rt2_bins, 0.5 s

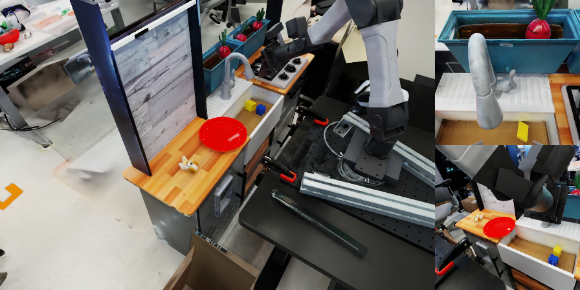R 459 -232 256, 82 4 -57, 3 -100 -4, 57. Camera 90 680 880, 37 -57 -74, -84 -54 0

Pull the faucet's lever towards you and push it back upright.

0 136 85 105 133 85 179 126
